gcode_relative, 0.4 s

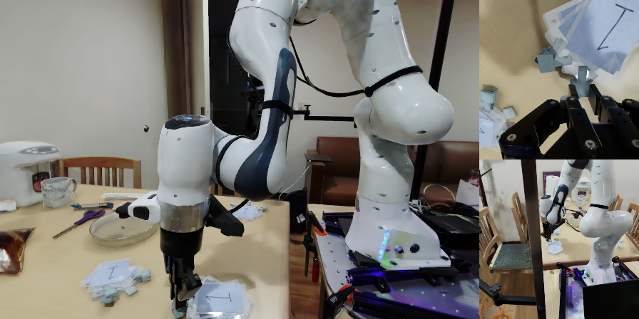R 435 236 49, 11 -3 -99, -68 73 -10, 20. Camera 257 609 417, 16 -96 -23, -99 -16 1

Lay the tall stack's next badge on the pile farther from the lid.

G91 G1 X-0.3 Y-12.2 Z27.2 A0.0 B0.1 C1.3 S0.0
